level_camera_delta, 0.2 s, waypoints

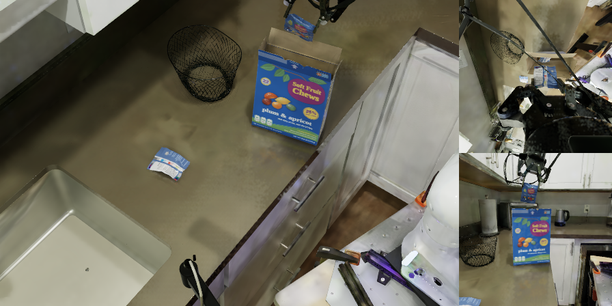R 148 864 953, -27 96 -6, 88 22 -41, 62. Camera 1202, 0 81 58, 100 0 0

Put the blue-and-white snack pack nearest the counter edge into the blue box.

R486501516503496503465
